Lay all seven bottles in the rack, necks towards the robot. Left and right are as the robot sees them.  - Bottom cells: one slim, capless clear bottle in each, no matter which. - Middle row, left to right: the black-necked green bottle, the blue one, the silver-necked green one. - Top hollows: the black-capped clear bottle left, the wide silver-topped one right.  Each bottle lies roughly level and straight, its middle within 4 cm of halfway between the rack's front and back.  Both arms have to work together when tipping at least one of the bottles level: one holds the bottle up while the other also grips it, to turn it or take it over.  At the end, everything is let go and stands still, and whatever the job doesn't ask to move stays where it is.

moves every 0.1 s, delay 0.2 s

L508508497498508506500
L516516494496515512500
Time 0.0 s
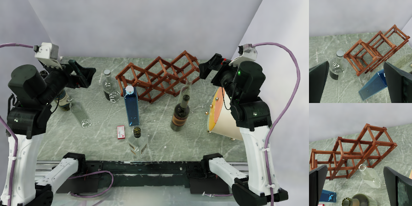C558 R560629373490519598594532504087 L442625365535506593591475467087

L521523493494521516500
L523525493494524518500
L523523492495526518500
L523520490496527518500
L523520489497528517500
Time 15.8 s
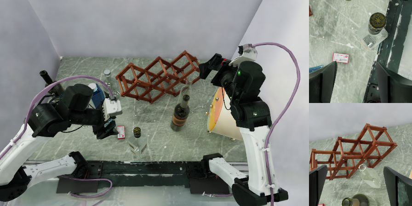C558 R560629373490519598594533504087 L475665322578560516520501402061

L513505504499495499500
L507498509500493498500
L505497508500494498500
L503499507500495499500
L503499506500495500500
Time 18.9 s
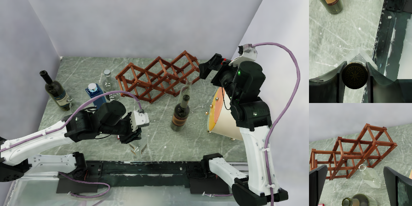C558 R560629373490519598594533504087 L493677323578560518523499403028

hold
hold
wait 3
L499500498
L499500498
L499500499
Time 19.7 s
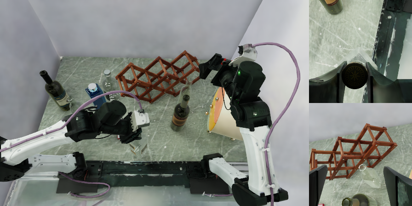C558 R560629373490519598594533504087 L494677323578560517522499402028

L498501499
L498500499
L498501499
L498501499
L498500499
L498500499
L498501499
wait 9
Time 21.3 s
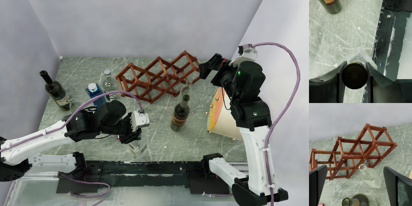C558 R560629373490519598594533504087 L493677323578561517521499402028

L506476505505499494490
L512452510510499488490
L509437514514498490490
L508423520518497489490
L507405527525496488490
L502398531530495488490
L498395537535493490490
L494394542538491492490
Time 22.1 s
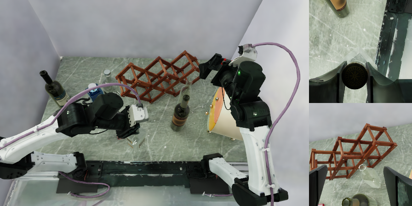C558 R560629373490519598594533504087 L491656326578558525521514403028

L491397548540489493490
L489399552541488494490
L486404556542487494490
L484405558542487495490
L478405565541483493490
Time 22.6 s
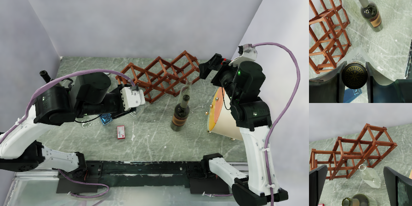C558 R560629373490519598594533504087 L489629338576545547525546415028

L474403569541481490490
L469411568538481489490
L465418565535481489490
L462426562531481489490
L462431559529482489490
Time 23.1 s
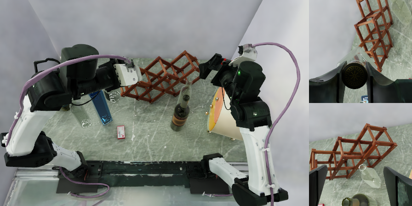C558 R560629373490519598594533504087 L480615359565534568534567434028

L463443559524482489490
L463453560521481489490
L461461562517481486490
L459467564515480485490
L457474566513480482490
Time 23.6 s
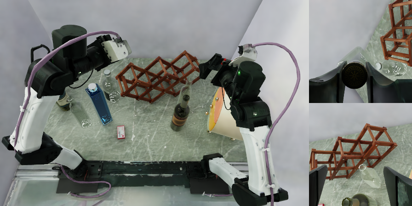C558 R560629373490519598594533504087 L464615379546532583548570447028

L457478566512479480490
L460483563511481478490
L463484560511482476490
L467486557511483475490
L469487556511484474490
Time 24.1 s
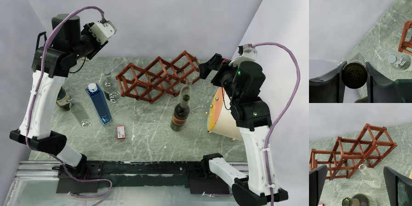C558 R560629373490519598594533504087 L445627400525540588569556454028

L470490555510484474490
L471493554510484474490
L471497554509483474490
L472499554509483474490
L471501554510483475490
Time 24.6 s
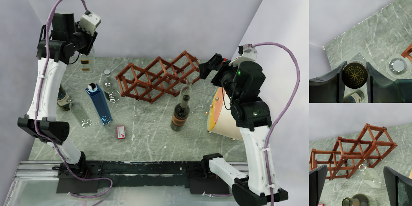C558 R560629373490519598594533504087 L433643414516550585589530465028

L470503555511483476490
L473502549512485481490
L476500544513487484490
L484495534514491490490
L490490525514493493490
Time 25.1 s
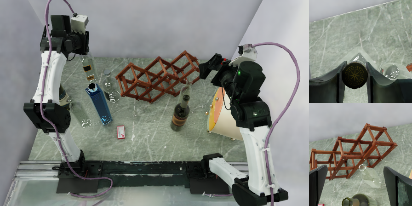C558 R560629373490519598594533504087 L422662425511559580598506483028

L494483520515495496490
L496477518515496497490
L496468519517497498490
L495460521519497499490
L495458521519497499490
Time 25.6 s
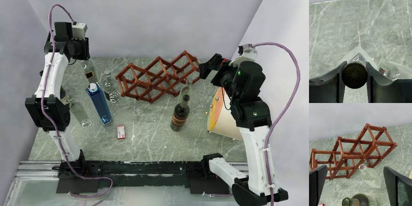C558 R560629373490519598594533504087 L421672425510565576599500487028

L495458521519497499490
L495458521519497499490
L495458521519497499490
L495474514512497499490
L495492506504497500490
L496494504503498500490
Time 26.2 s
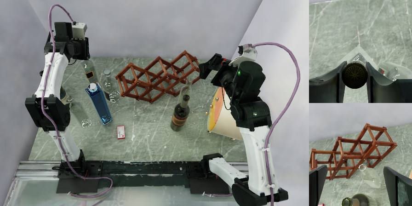C558 R560629373490519598594533504087 L421671426510563577599499488028

L497493504503499500490
L497492506504499501490
L497490508505499501490
L497489509506499501490
L497489509506499501490
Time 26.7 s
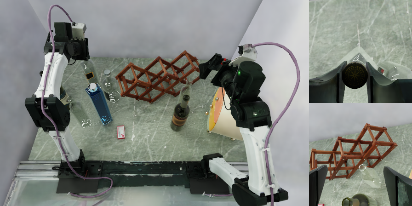C558 R560629373490519598594533504087 L421672425510565575599498488028

L497488509506499501490
L497489509506499501490
L497489508506499501490
L497491507505499501490
L498493504503499501490
L499496502
L500498500
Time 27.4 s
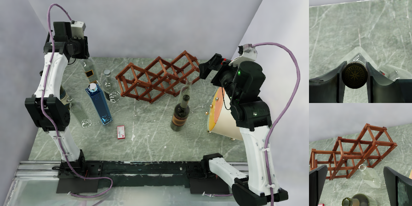C558 R560629373490519598594533504087 L420670427509561578599499489028

hold
L501502499
L501503499
L501503499
L501502499
L501502499
L501502499
L501502499
L501502499
L501502499
L501502499
L501502499
L501508499
L501514499
L501519499
L501524499
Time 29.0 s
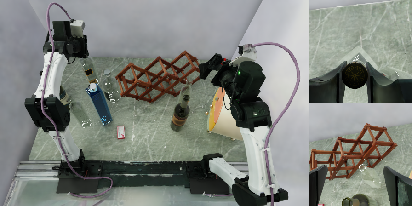C558 R560629373490519598594533504087 L420669427508561579599500490028

L501535491495500499490
L500541484491500499490
L500530485492500499490
L500530484491500499490
L500529485490500499490
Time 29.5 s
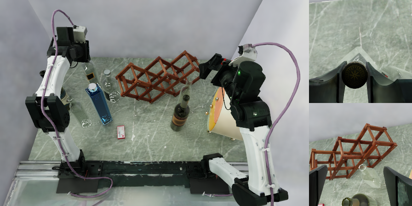C558 R560629373490519598594533504087 L420677427508562578599499490028

L500529485490500499490
L500529485489500499490
L500529485489500499490
L500516493496500500490
L500503501502500500490
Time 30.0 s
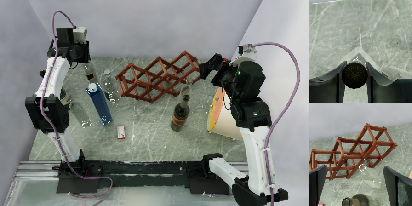C558 R560629373490519598594533504087 L420677427508562578599499490028

L500502502501500500531
L500503503500500500531
L500503503500500500529
L500503503
L500503503
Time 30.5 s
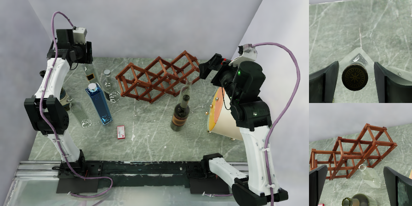C558 R560629373490519598594533504087 L420677426508561579599500490057

L500503503
L500503503
R500499499503497494500 L500501487497501499500
R500498498506494487500 L500500471494502499500
R501499495508493482500 L506488460495505498500
R502498493510492479500 L512471452499507498500
R503497492511492480500 L531456452504513497500
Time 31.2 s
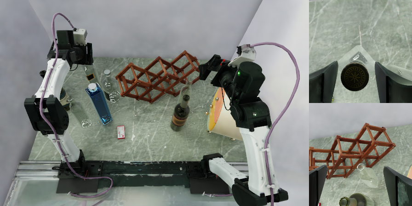C558 R560631372488519597597525507087 L420681423509565576599498490057

R503497492510493481500 L548455453507518497500
R502498494508494485500 L564464462508523496500
R501499496506496488500 L577475471508527496500
R500499499504497492500 L582484477507528496500
R500499501503498495500 L581486482508527496500
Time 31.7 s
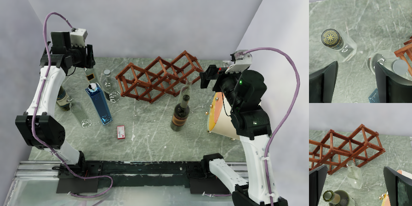C558 R561631369484514598599505515087 L434666409524557579596495474057

R500497501503498497500 L580487483509527496500
R499497501503499499500 L580486484510527495500
R499497501 L580488483510528495500
R499497501 L580491482510528495500
R500497501 L580493480510528495500
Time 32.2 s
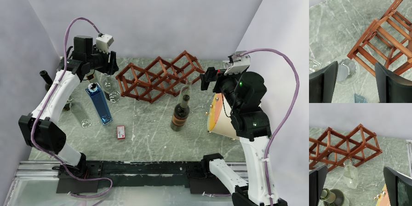C558 R561632369484513598599501516087 L466666403553550568581491443057

R500497501 L579497479509528495500
R499498500 L579500478509528495500
L578502477509527495500
L579496475511527493500
L580488475513528492500
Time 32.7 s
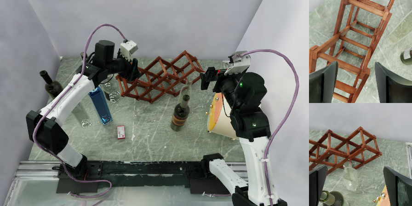C558 R561631369483511598599501517087 L492665395574542553562492422057

L580489477514528491500
L579493479513528491500
L575502486511525493500
L571508491509522494500
L560510496507517495500
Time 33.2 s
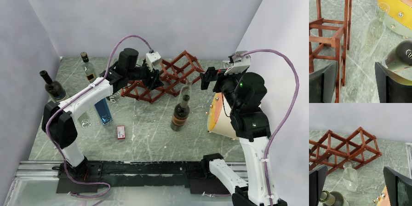C558 R561631369483511598599501517087 L520670387589532531534494406057

L550511498505513497500
L533501498505509497500
L520490498506507497500
L511482496507505496500
L508480496507505496500
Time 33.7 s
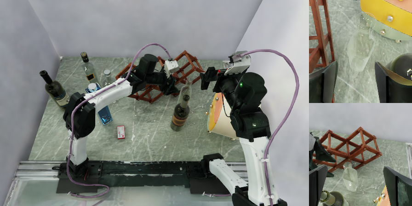C558 R561631369483511598599501517087 L536680387593532520523493403057

L508483496506504497500
L507484495505504497500
L506486495504504498500
L505491495503503498500
L503496497
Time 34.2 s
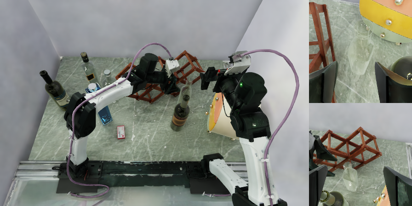C558 R561631369483511598599501517087 L537676387594528519520497402057

hold
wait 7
L508504502498498501500
L518507503498497502500
L528508504498498502500
L533512505497498503500
